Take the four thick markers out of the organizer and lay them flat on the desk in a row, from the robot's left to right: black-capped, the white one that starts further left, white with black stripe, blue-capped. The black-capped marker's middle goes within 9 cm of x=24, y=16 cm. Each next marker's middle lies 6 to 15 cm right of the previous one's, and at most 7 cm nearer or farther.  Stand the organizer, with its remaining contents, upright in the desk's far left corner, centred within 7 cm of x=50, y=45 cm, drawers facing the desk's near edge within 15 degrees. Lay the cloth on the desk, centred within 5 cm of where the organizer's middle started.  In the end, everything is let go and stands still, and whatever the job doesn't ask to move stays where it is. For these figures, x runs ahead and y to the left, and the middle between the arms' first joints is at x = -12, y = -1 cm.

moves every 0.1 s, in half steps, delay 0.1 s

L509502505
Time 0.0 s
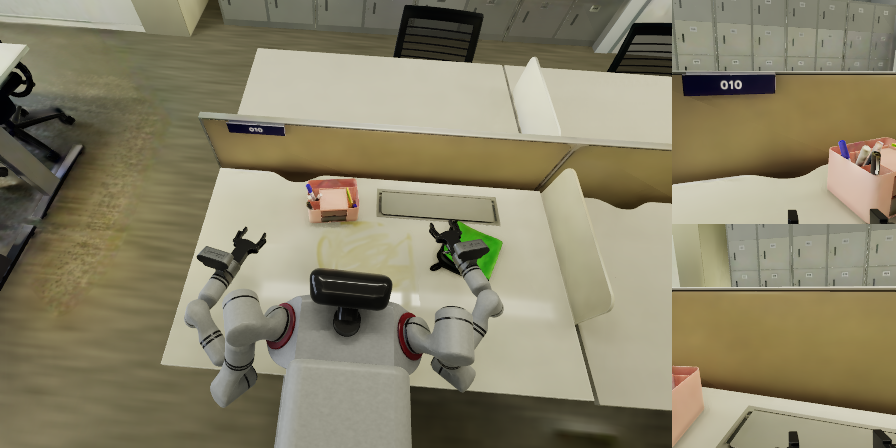C560 R598760403479526594598501522063e584752284 L439760391532526591594499467063e443746274

L515504508498502500500
L537508517494506503493e473492495
L550512528493508505493e462490499
L567518534491512507487
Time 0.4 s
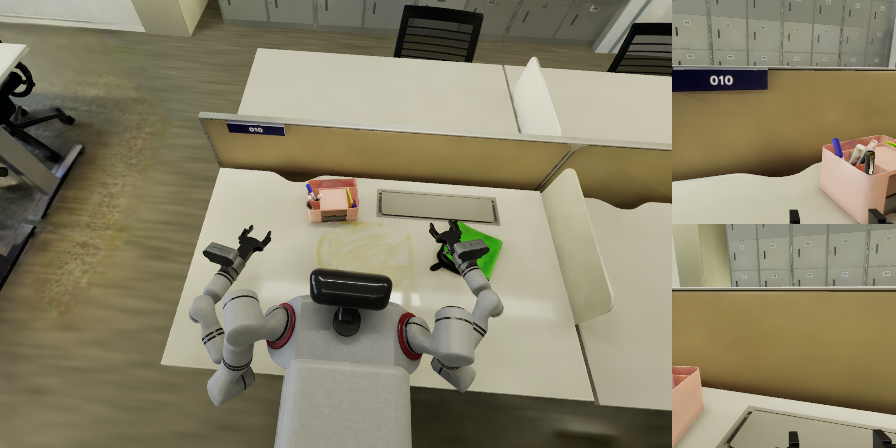C560 R598760403479526594598501522063e584752284 L444761394535529589593498464059e441746275

L580520542489514509490
L589520547491516509486
L587518547491516509490e462510561
L576516541491512507489e459504558
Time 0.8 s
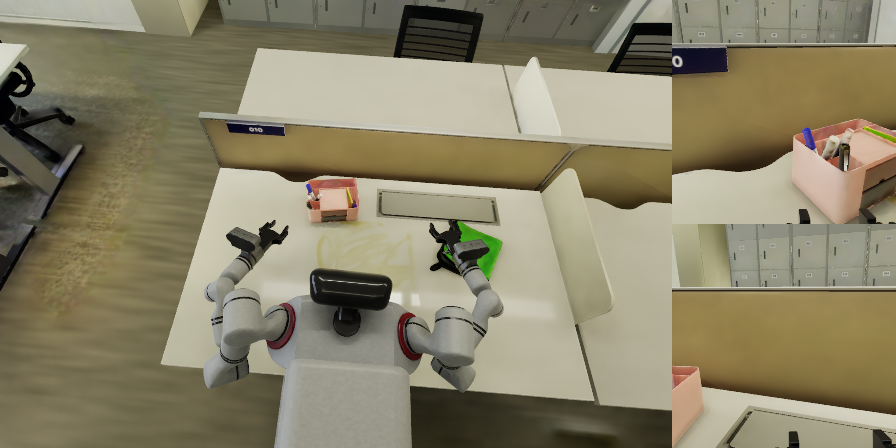C560 R598760403479526594598501522063e584752284 L461766402541538582590498456043e436748283

L559512533495512509493
L539506523497508504495
L526506513496504502500
L513504506e483496510
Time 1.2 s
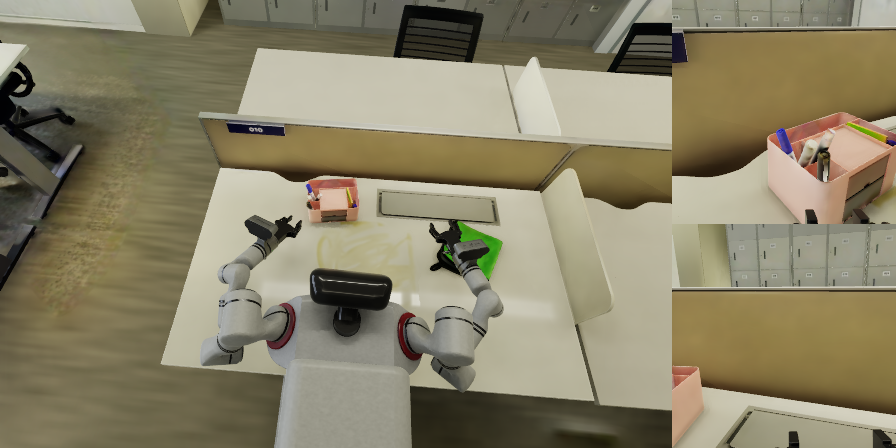C560 R598760403479526594598501522063e584752284 L471768408545544578587499450033e432749293

L506502501e482492500
hold
hold
hold
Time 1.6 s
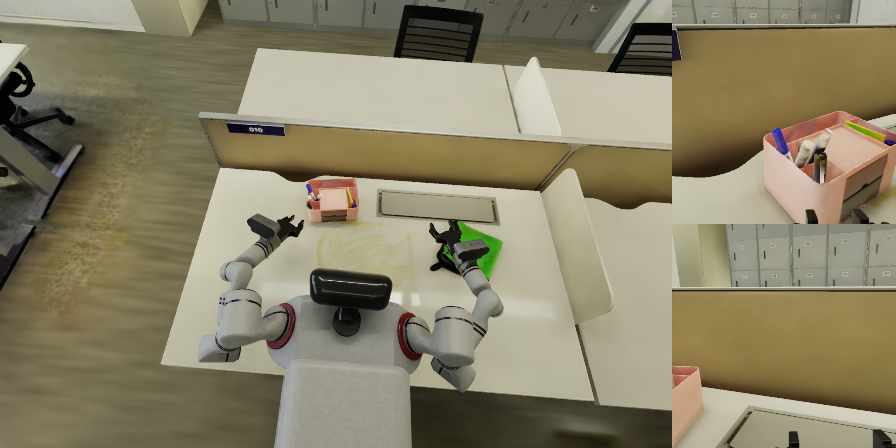C560 R598760403479526594598501522063e584752284 L473769409545544577587499450033e430749294

L503500506504500498500
L507498511507500493500
L515498522512498484500
L522496533519496477500e493496495
L527498541519496473500e487496508
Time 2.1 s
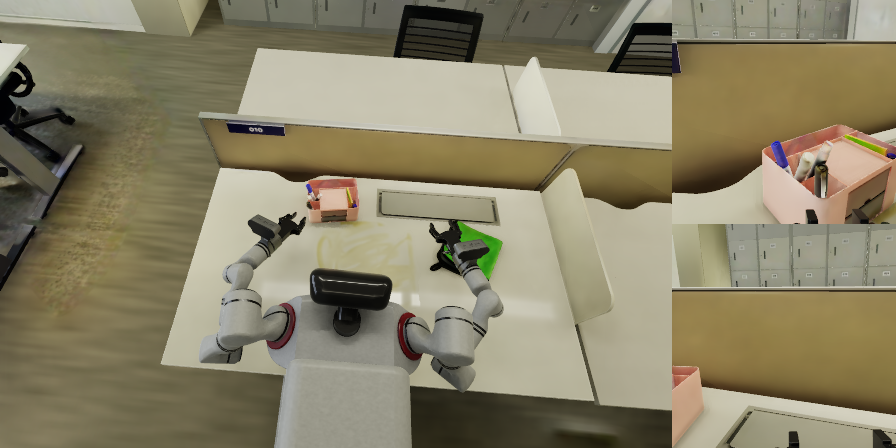C560 R598760403479526594598501522063e584752284 L476768412548534581586498450033e431749294

L524500547519494475500
L526500549512496482500
L530504543502498486500e508508543
L522500533e494500535
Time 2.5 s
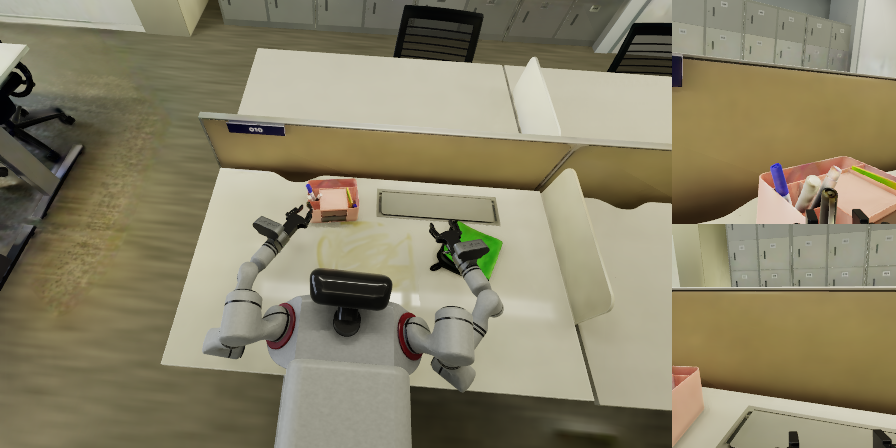C560 R598760403479526594598501522063e584752284 L481769422550519585587491451033e433750298

L515504522
L505502511500500500467
L501500504500500500467
L500500502500500500481
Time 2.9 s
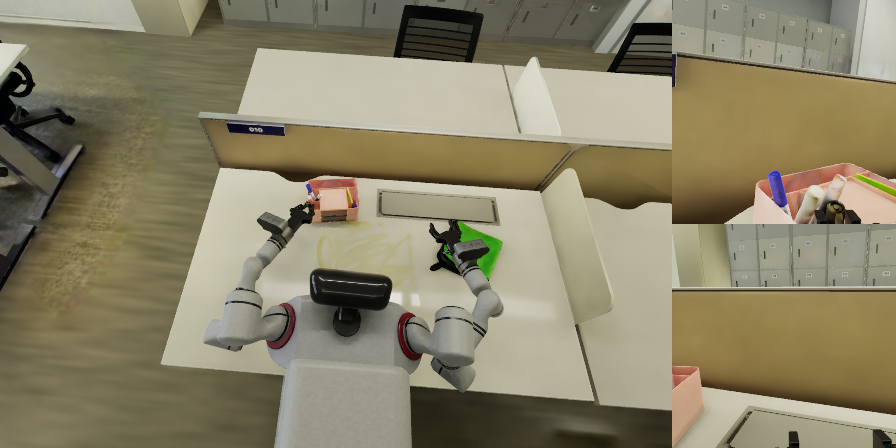C560 R598760403479526594598501522063e584752284 L483769425550518585587490451017e432750303

L498500500500500500486
L498500500500500500486
L498500500500500500486
L498492498
L496482497
L491458493e442474503
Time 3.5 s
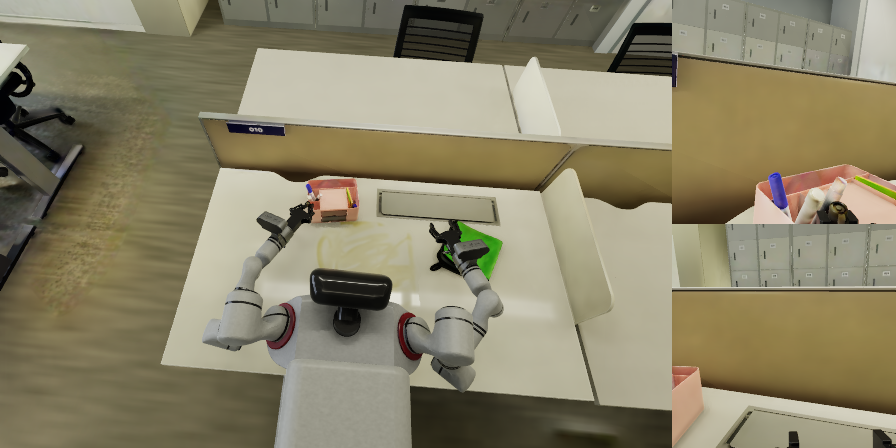C560 R598760403479526594598501522063e584752284 L483768425550518585587489451015e430750303

L489444491e436470504
L481422490505500505490
L480410486503500506490
L480418486503500506490
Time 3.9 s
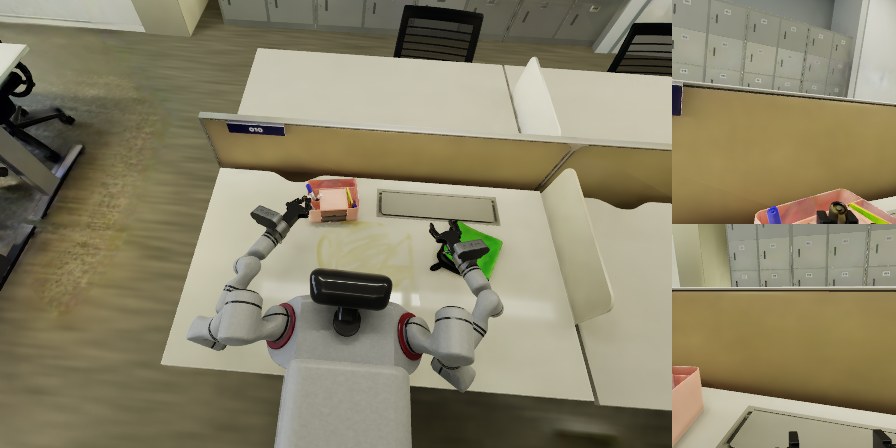C560 R598760403479526594598501522063e584752284 L481754423550517585587488451015e422746303

L484432488
L491456491
L495472495
L499490496
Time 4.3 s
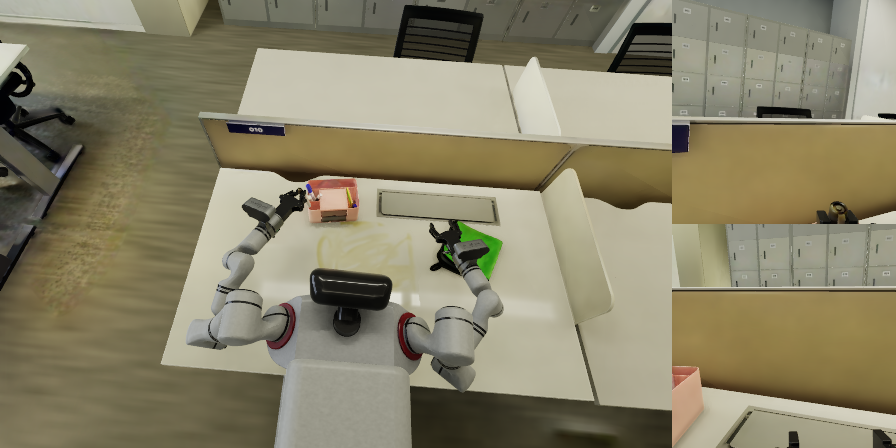C560 R598760403479526594598501522063e584752284 L478741421550517585587490451015e422746302

L500494500
hold
hold
hold
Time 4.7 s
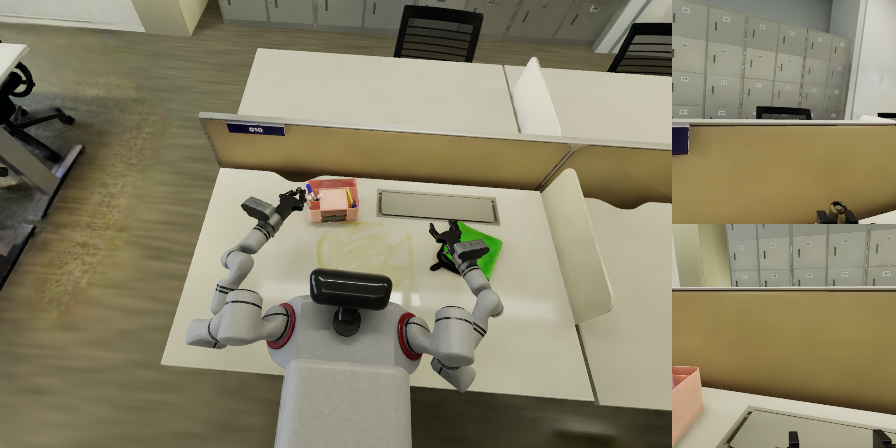C560 R598760403479526594598501522063e584752284 L478741421550517585587490451015e422746303

hold
L499502496497500504490
L497506494491502507490
L496514486484504514490
L493520481478506519490
L493522477477508523490
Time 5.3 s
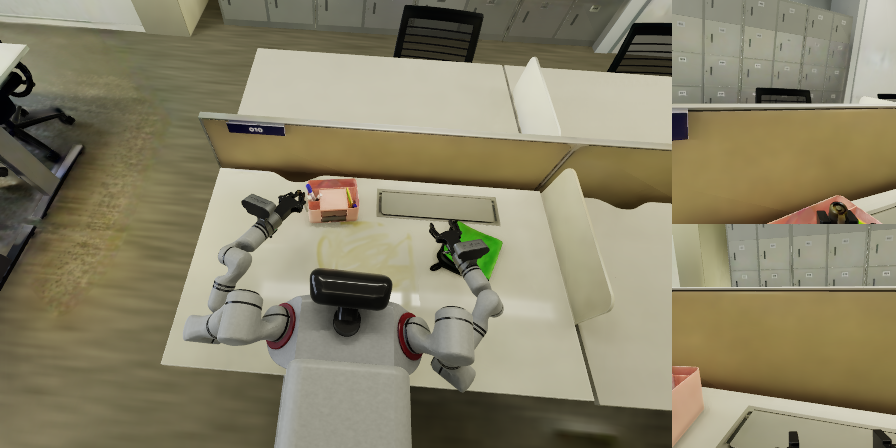C560 R598760403479526594598501522063e584752284 L477743419550529582586491451015e419743307

L491524477475508525490
L491524477473508526490
L493522475473508526490
L493524475473506524490
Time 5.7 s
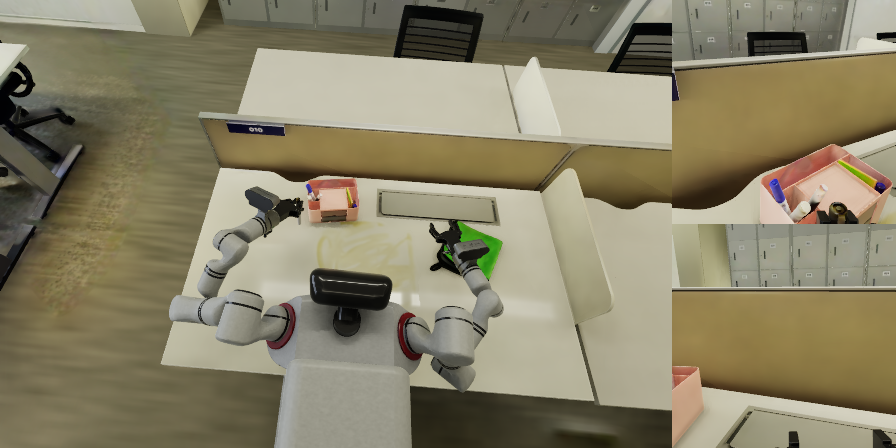C560 R598760403479526594598501522063e584752284 L475748414547553571585495448015e411735319

L490528473473504522490
L490534471471500522490
L490536469471498522490
L490538469470494520490
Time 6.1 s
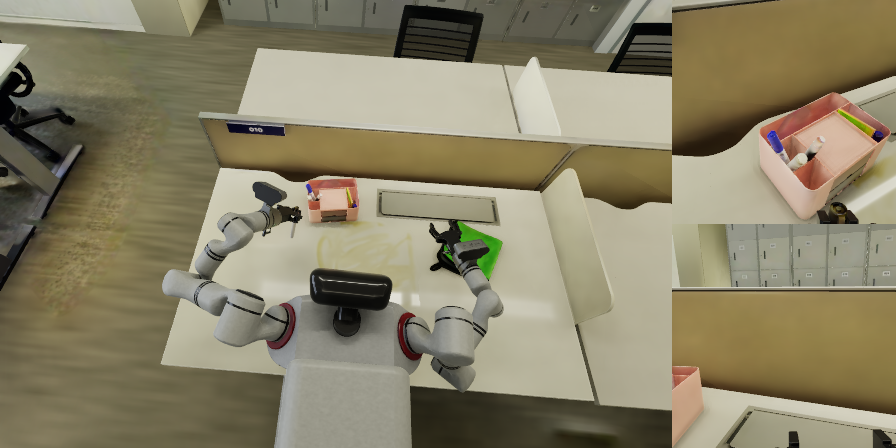C560 R598760403479526594598501522063e584752284 L473755408537573557585497448015e409725332

L490542469470488516490
L490544467472486514490
L490548467472484514490
L492550467474480513490
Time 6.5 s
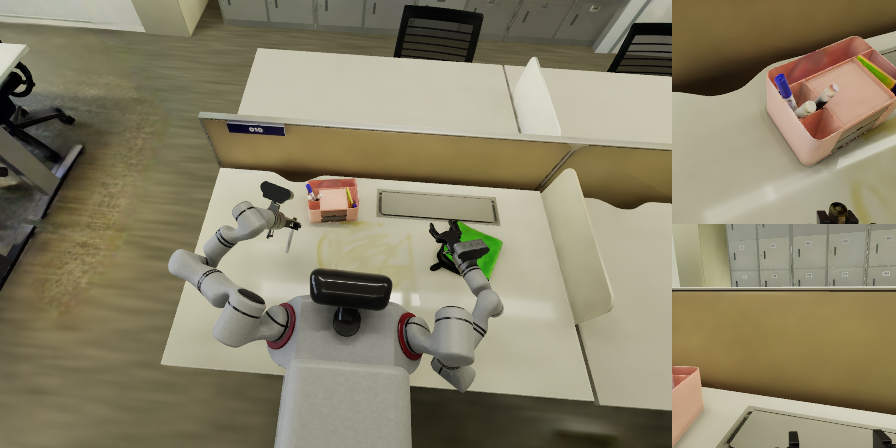C560 R598760403479526594598501522063e584752284 L470764401523588542591496458015e412719343

L492548467475478511490
L492548467473478512490
L490550469473478512490
L495556474475480509490
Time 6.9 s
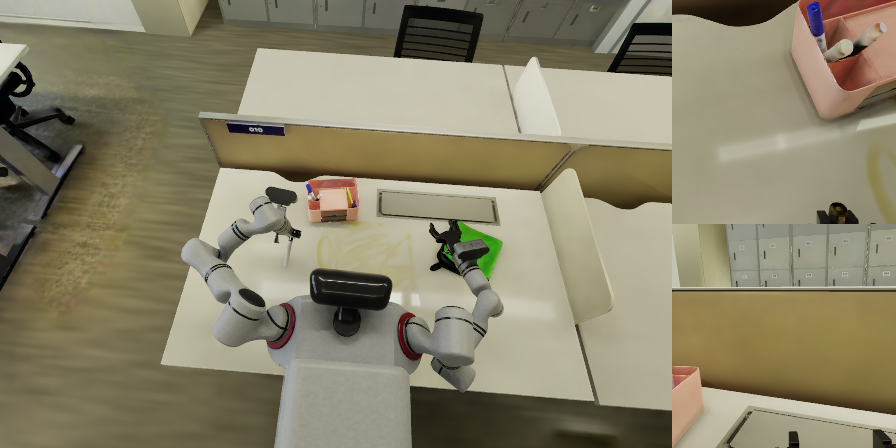C560 R598760403479526594598501522063e584752284 L468775394509596527597498475015e419719349

L495564480475480509490
L499564492478484505490
L502558504484490502490
L505554507490494501490
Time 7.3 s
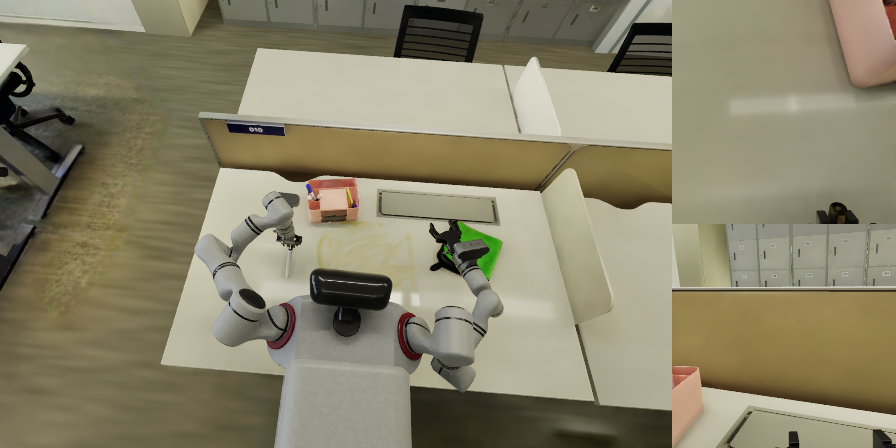C560 R598760403479526594598501522063e584752284 L466787392501599511599500489015e426722352

L507552505492496501490
L504540503
L504526503
L504514501500500498516
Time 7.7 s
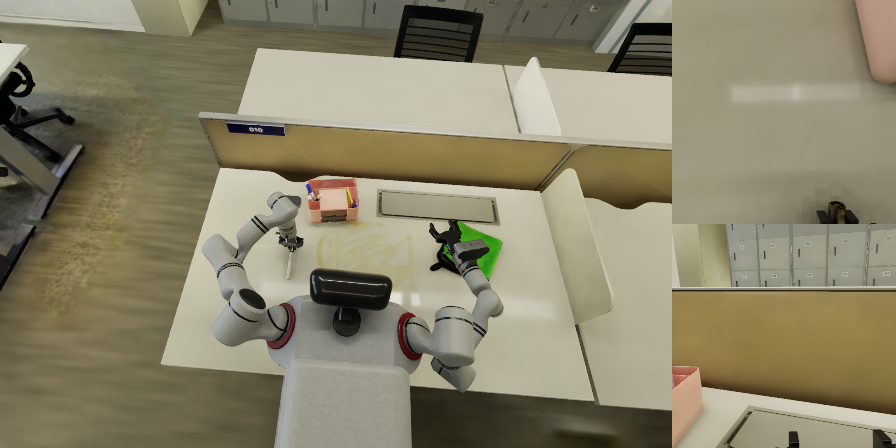C560 R598760403479526594598501522063e584752284 L467796393500600507600500492015e429724352

L502508500500500498516
L502504498500500500513
hold
hold
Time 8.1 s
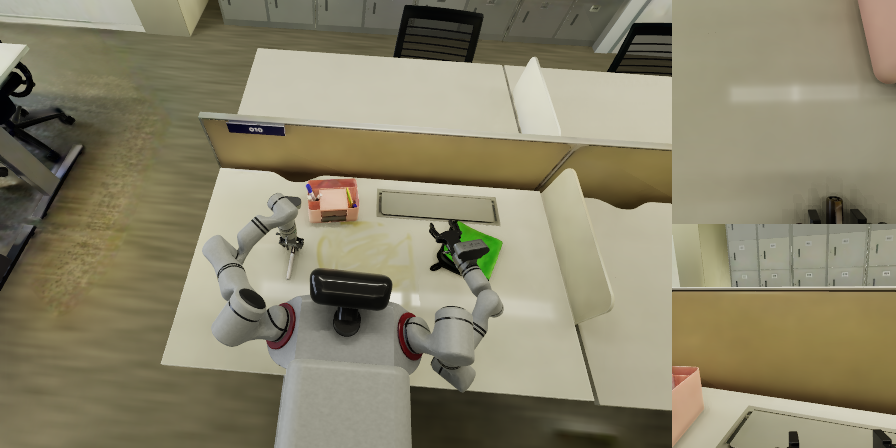C560 R598760403479526594598501522063e584752284 L467797394501600507600500492029e429724352

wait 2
L500492500502502500500
L500482502504504499500
L499460508512506496500
L500444514519508493500
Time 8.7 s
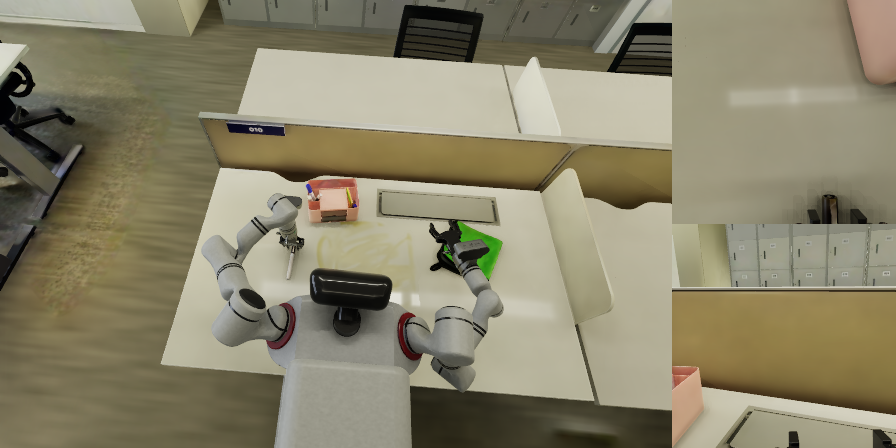C560 R598760403479526594598501522063e584752284 L468794394502599510599499489030e428724351

L501450522527510490500
L502460528531512490500
L502466532533514490500
L502468534533514490500
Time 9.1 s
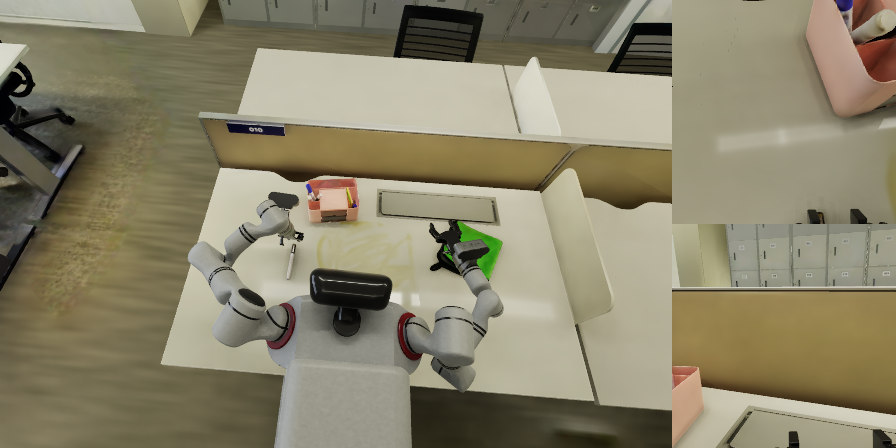C560 R598760403479526594598501522063e584752284 L469784399510595529598496479030e420724346

L502470532533512490500
L504468532533512490500
L504468532533514488500
L504468532533514488500
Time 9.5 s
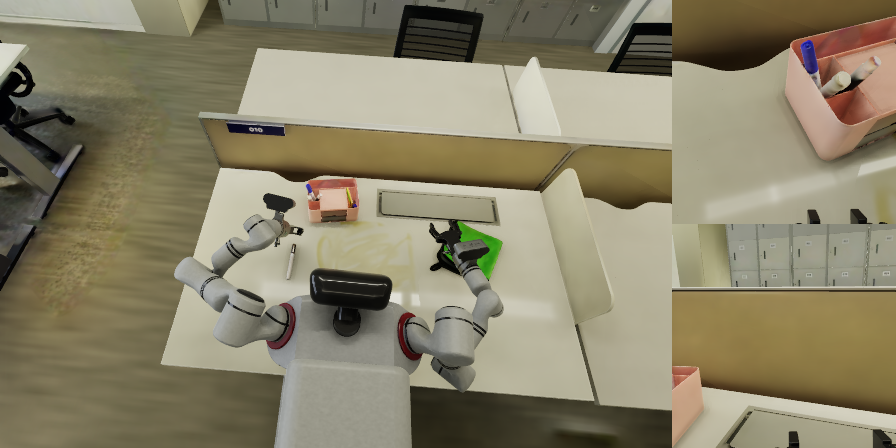C560 R598760403479526594598501522063e584752284 L471777406522584550594495467030e413727335

L502470532533512490500
L504468532533512490500e489526431
L506470529533512488500
L506470528530512486500
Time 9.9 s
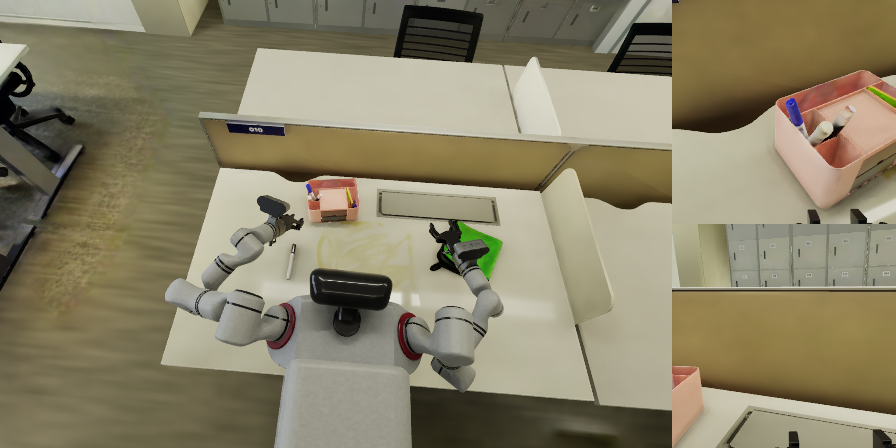C560 R598760403479526594598501522063e584752284 L472770412534567566589498455030e409731322

L503480520521508489500
L502486514513504494500
L501494506506502497500
hold
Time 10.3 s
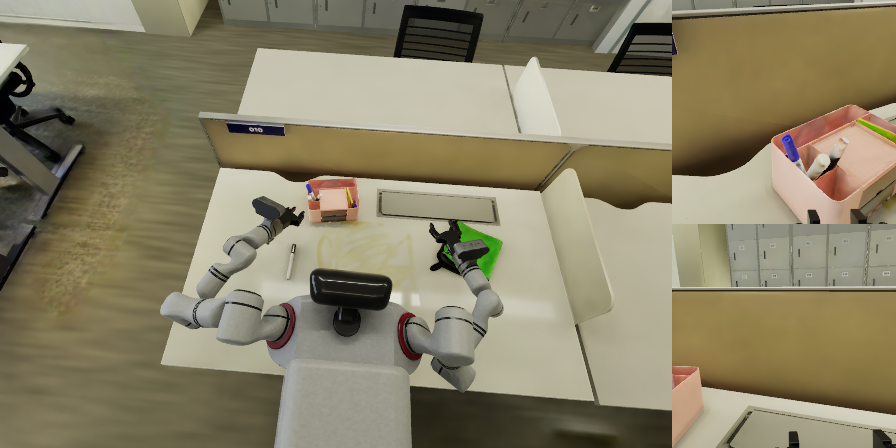C560 R598760403479526594598501522063e584752284 L473766416542555572587500450030e407733314

hold
hold
hold
L501500506506502499500
L505500509512502498500
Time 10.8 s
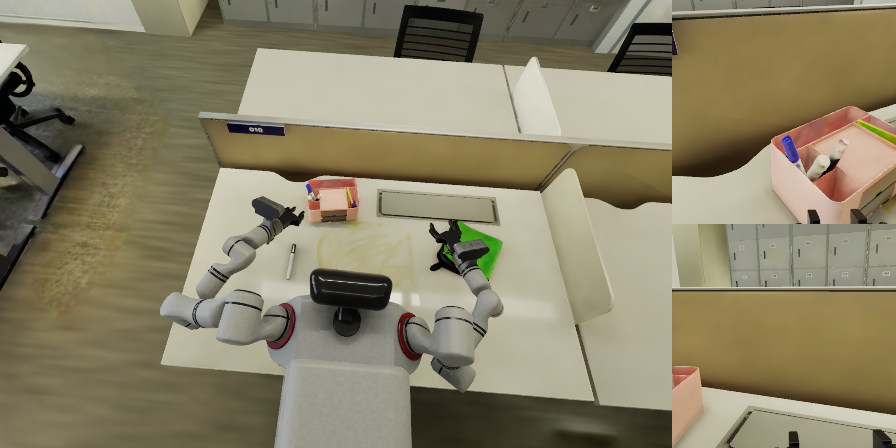C560 R598760403479526594598501522063e584752284 L473766417542554573586500450030e408733313

L510502517522502497500
L515502524530504496500
L515502526531504494500
L516500528533504494500
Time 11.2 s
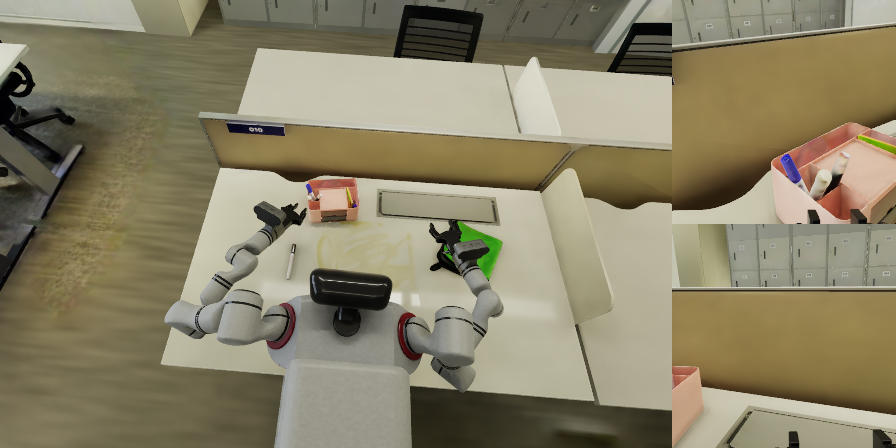C560 R598760403479526594598501522063e584752284 L475767421545540580585508448030e410736309

L520500532531504494500
L525500537531506494500
L527498541522504495500
L525502541510502499500
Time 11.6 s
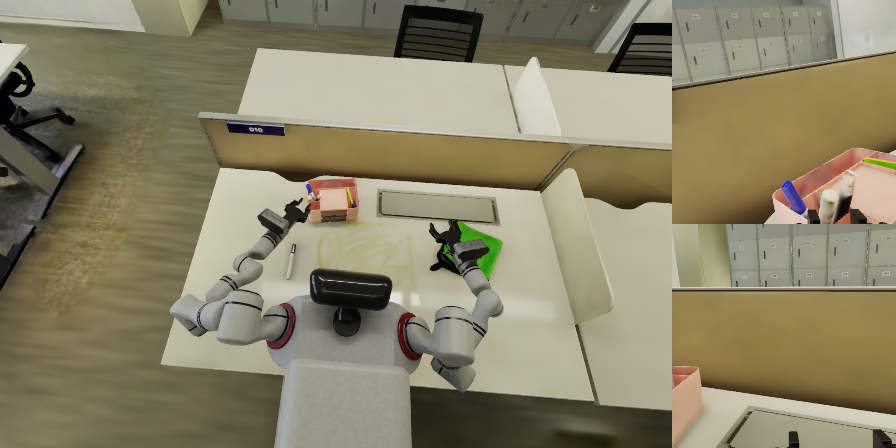C560 R598760403479526594598501522063e584752284 L479768428549521585584517448030e412737313

L526500531
L519502522
L509498511500500500470
L506498503500500500470
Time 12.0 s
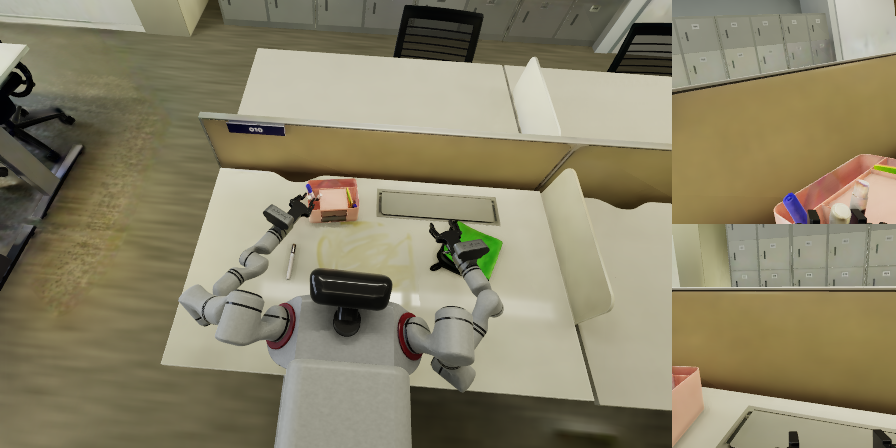C560 R598760403479526594598501522063e584752284 L483769433549518585583518448023e415738319

L504498499500500498483
L500500500500500500486
L500498500500500500486
L500498500500500500486
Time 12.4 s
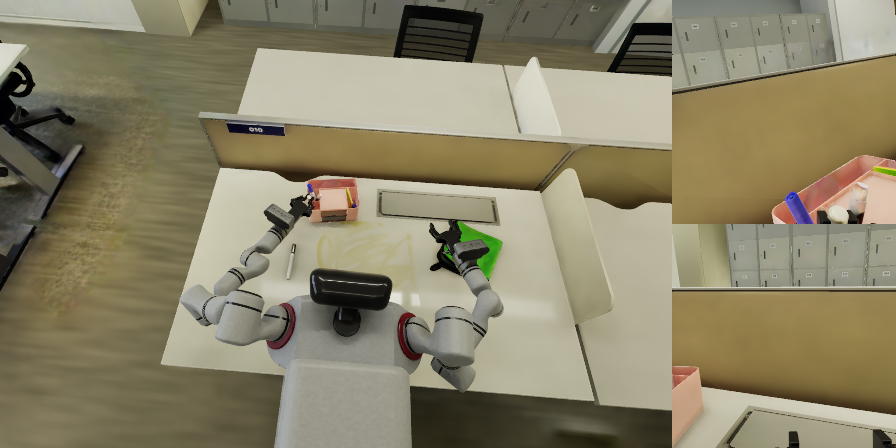C560 R598760403479526594598501522063e584752284 L483769434549518585583518448015e415739319

L499490496
L501480492
L498460482
L495446474
L493426465
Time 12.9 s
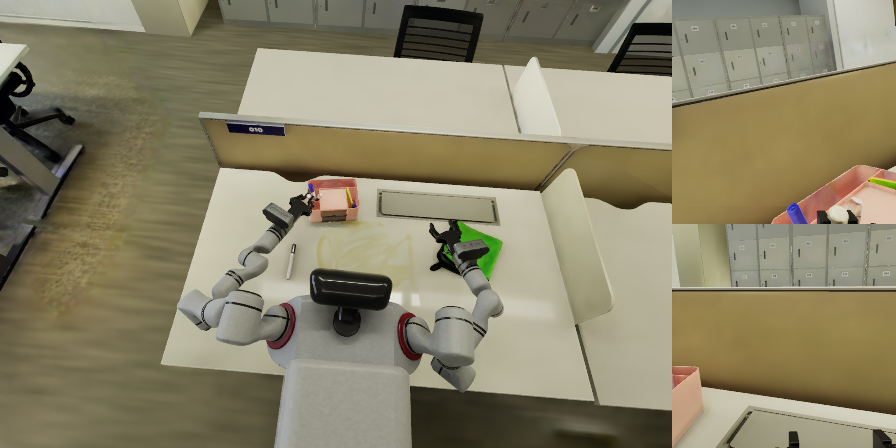C560 R598760403479526594598501522063e584752284 L483762431550518585583518448015e414739315

L491414459
L491418461
L492434467
L493458479e506506483
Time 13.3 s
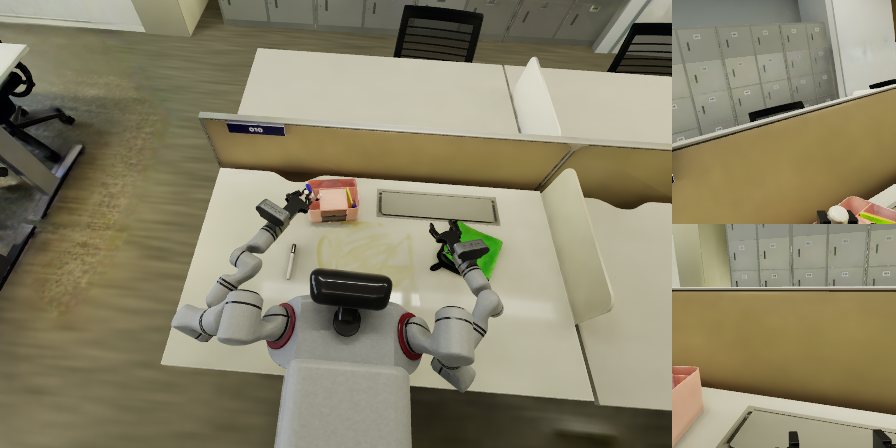C560 R598760403479526594598501522063e584752284 L482745423550518585583518448015e414740307

L494474487e507506489
L499490492
L502496498
hold
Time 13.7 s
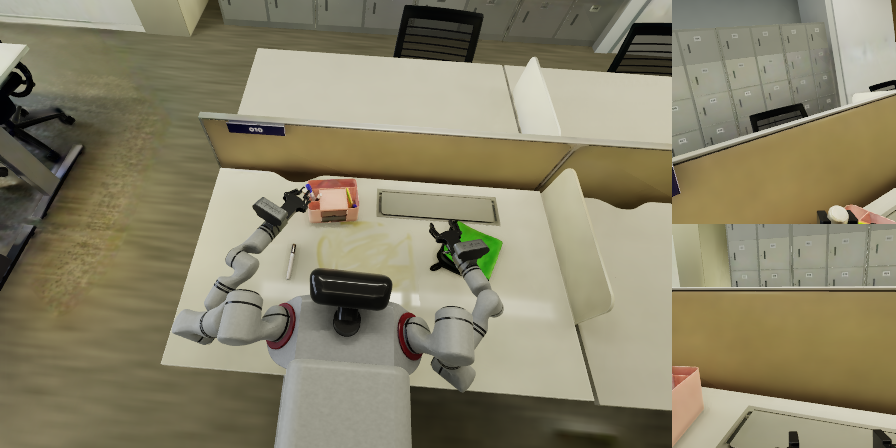C560 R598760403479526594598501522063e584752284 L481740420549518585583518448015e414740306

hold
hold
L499498496496502501490
L501494492490502503490
L504488483479504511490
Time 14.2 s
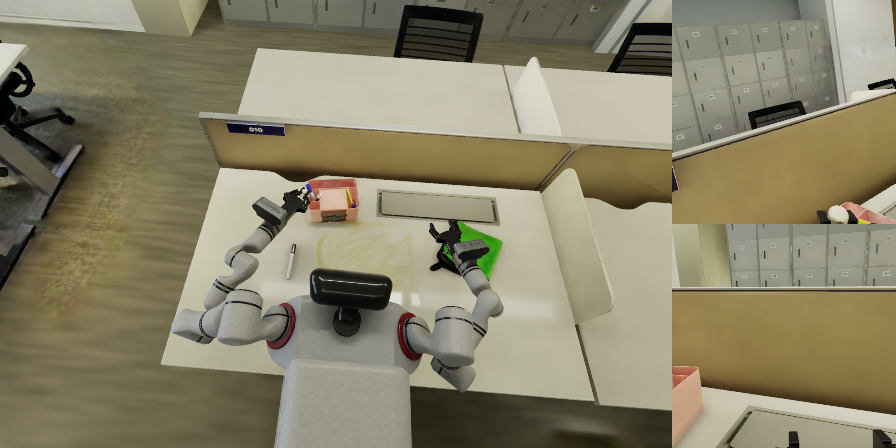C560 R598760403479526594598501522063e584752284 L481740420550521584583517447015e413739307

L507484477472506514490
L507482473470506516490
L506484471468506518490
L507482473466506518490
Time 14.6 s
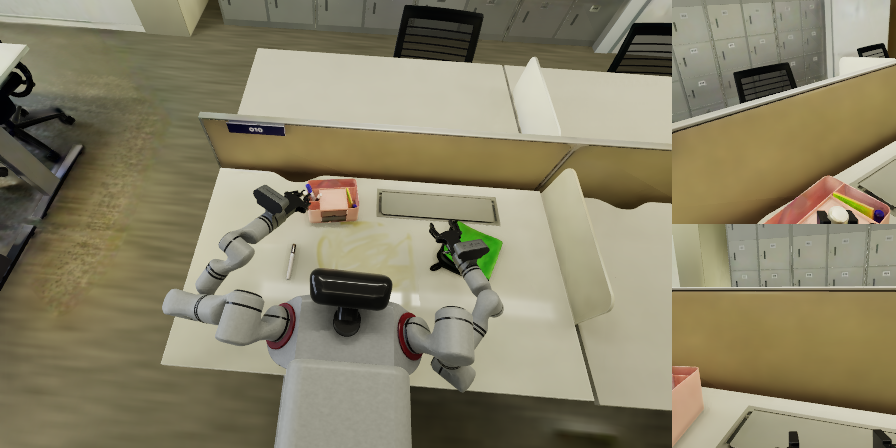C560 R598760403479526594598501522063e584752284 L482737415549543576580511442015e408730321

L507480473466506518490
L504488471468504518490
L506496469468502516490
L506510469466496515490
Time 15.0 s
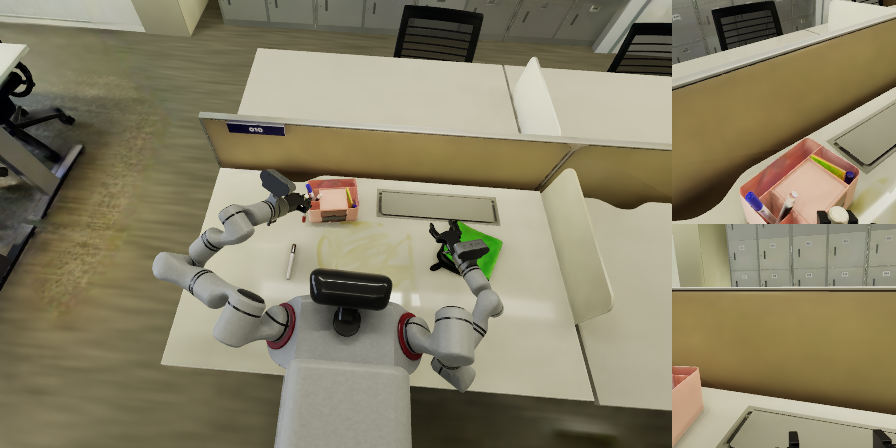C560 R598760403479526594598501522063e584752284 L483735409545566560578504438015e406711340

L506520467468492514490
L508536465470488516490e545470553
L508548467472484514490e551484548
L508560467474480513490
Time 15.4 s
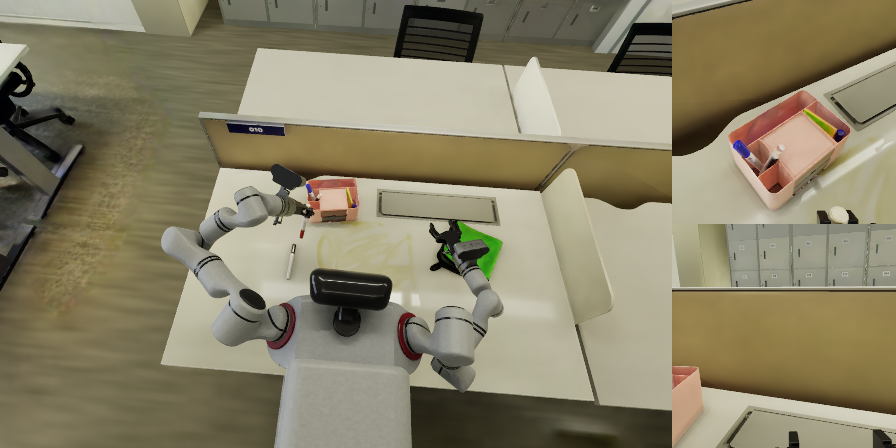C560 R598760403479526594598501522063e584752284 L484742402533583545583497445015e414701352

L506570467475476513490
L508574467477476513490
L508576467477476511490
L508576467475476511490
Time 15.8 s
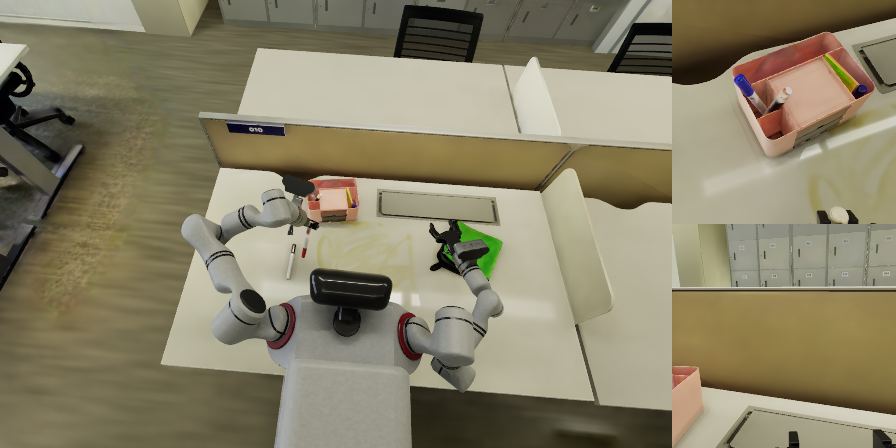C560 R598760403479526594598501522063e584752284 L485757395518593533593496463015e424703358

L506578465475474513490
L507580475477476511490
L508582483477478509490
L506574497481482507490
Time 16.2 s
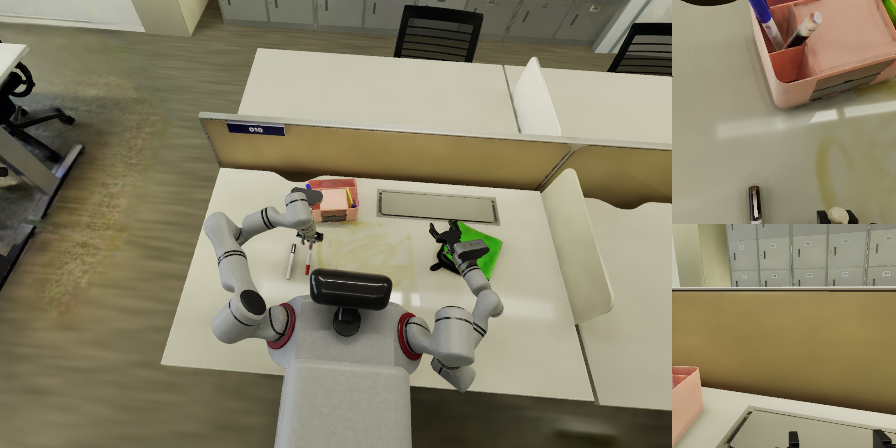C560 R598760403479526594598501522063e584752284 L486774389505598518598499482015e433708361

L507566507484490504490
L504558514490492501490
L504556512492494501490
L504556512494498501490
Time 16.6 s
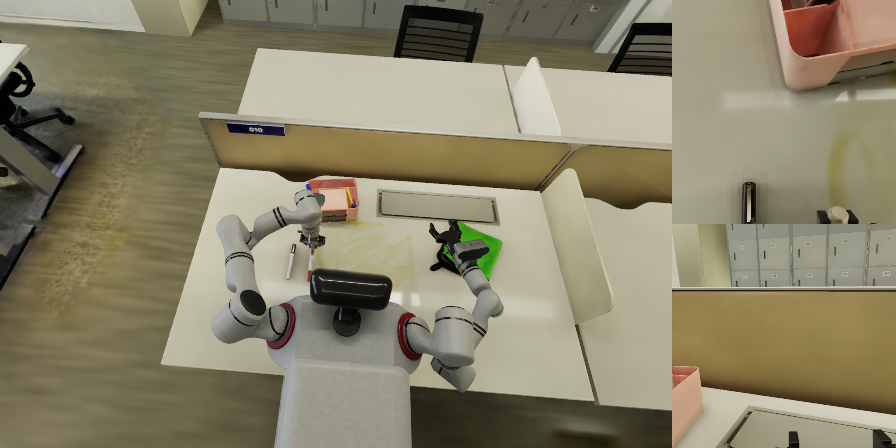C560 R598760403479526594598501522063e584752284 L487787391501600509600500490015e439713361

L504554512
L503540508
L502526504
L502514502500498498516
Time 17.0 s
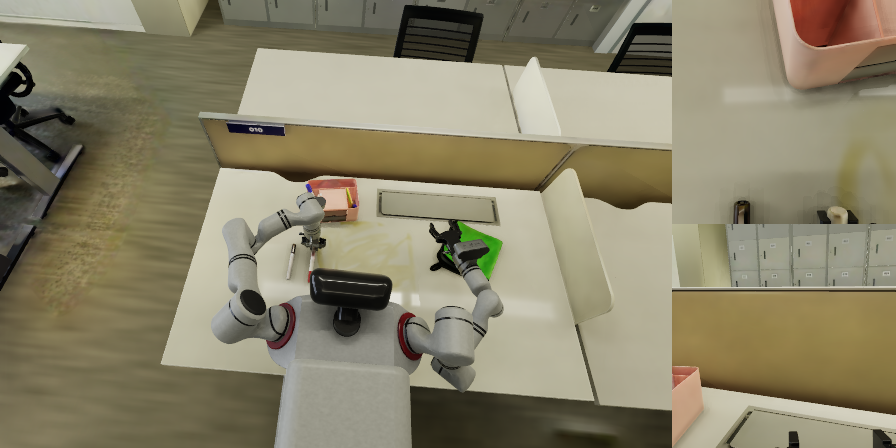C560 R598760403479526594598501522063e584752284 L487796393500600507600500491015e441717360

L500506500500498498516e503512496
L500502500500500500513
hold
hold
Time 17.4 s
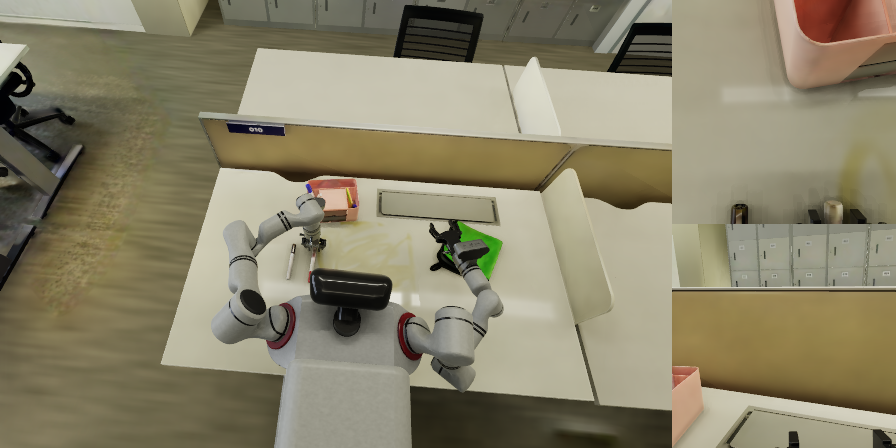C560 R598760403479526594598501522063e584752284 L487797393501600507600500491029e441719359

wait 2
L498490502502502500500
L498480502504502499500
L499458508513506494500
L498444514521512491500
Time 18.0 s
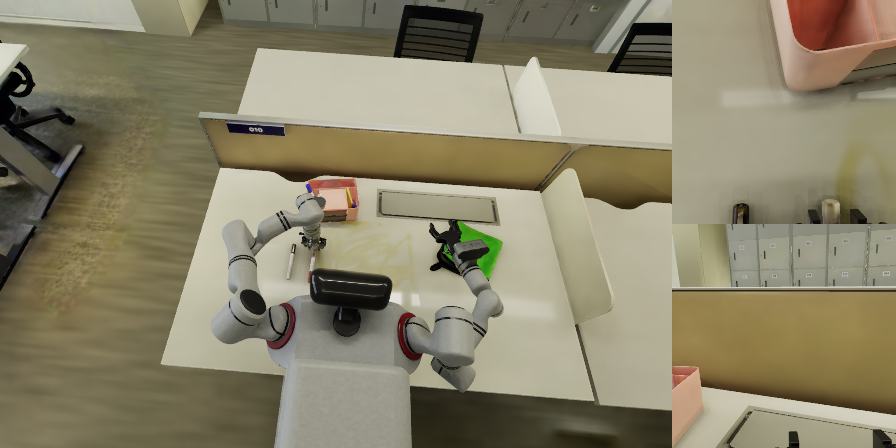C560 R598760403479526594598501522063e584752284 L488794394502599510599499489029e439718359

L487450526527514490500
L484460530531516490500
L482468533533516488500
L484470534533516488500
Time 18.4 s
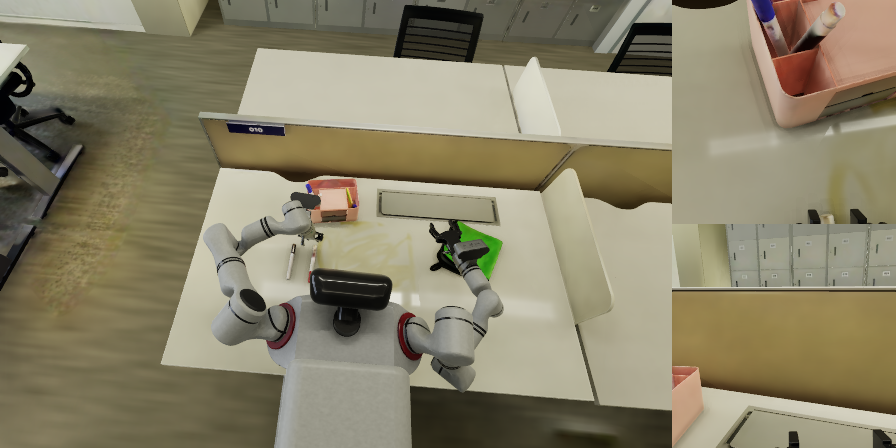C560 R598760403479526594598501522063e584752284 L486784399512595529597495476029e428717355

L482470533533516488500
L484468532533516488500
L482470533531514488500
L484468532533516488500
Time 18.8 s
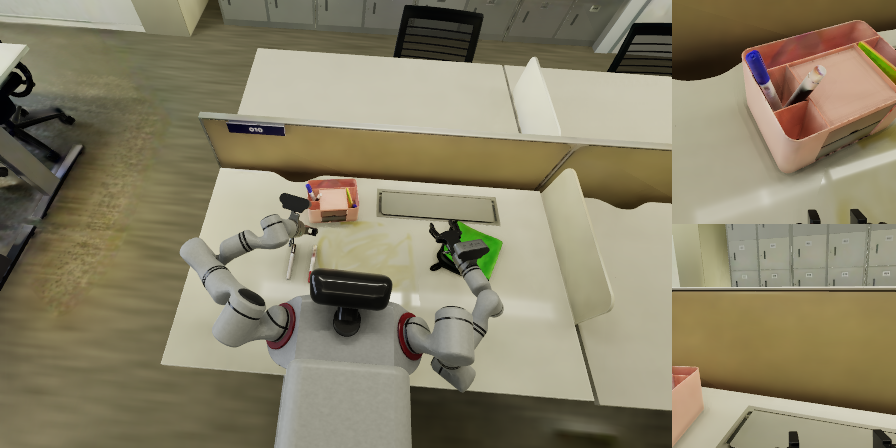C560 R598760403479526594598501522063e584752284 L484777405525584548592494462029e415719344

L484468530532516486500e451522420
L484470530530516486500e459520419
L484470530530514486500
L483470528530514486500
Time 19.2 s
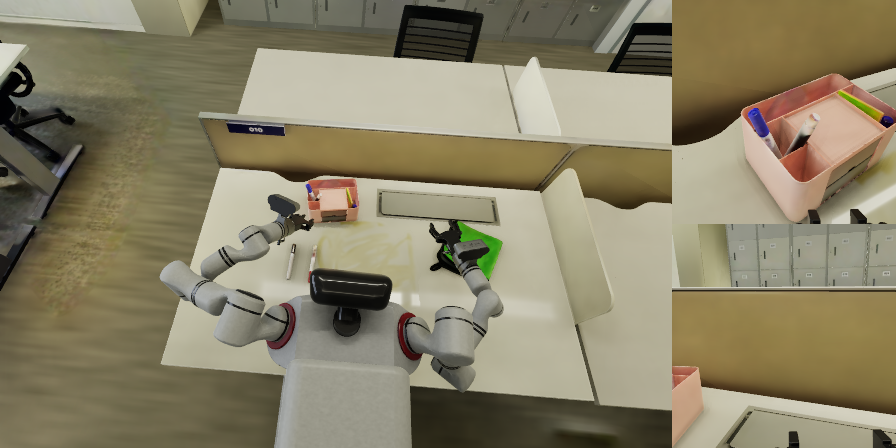C560 R598760403479526594598501522063e584752284 L481771412540567562586497448029e405722330

L486478520521510489500
L490486513513504492500
L497492506508502497500
hold
